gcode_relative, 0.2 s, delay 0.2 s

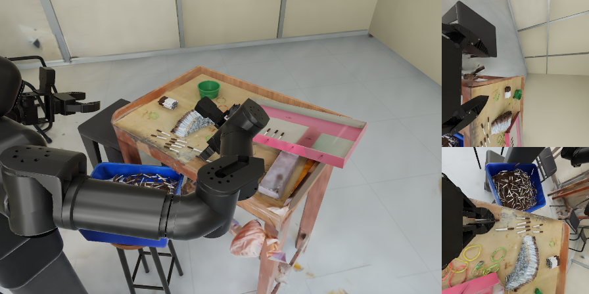R 487 -235 20, -2 57 -82, 100 2 -1, 3. L 473 226 99, 94 -16 -31, -16 -99 3, 94. Camera -141 -671 695, 66 39 -64, 51 -86 0

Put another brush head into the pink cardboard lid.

T1 G91 G1 X0.2 Y0.4 Z1.3 A0.1 B-0.1 C0.0 S0.0
